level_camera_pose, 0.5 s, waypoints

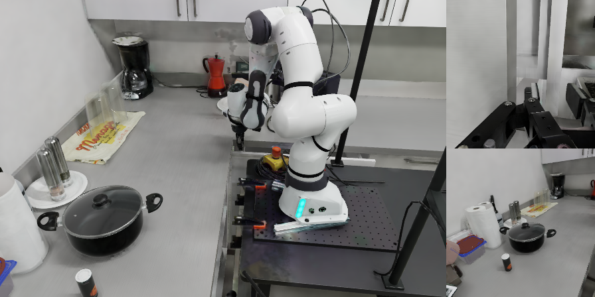R 87 849 1347, 10 97 21, -10 22 -97, 36. Camera 844, 0 54 84, 100 0 0
R522712587510597521490522403036

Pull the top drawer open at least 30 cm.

R521723587511597522489523403035
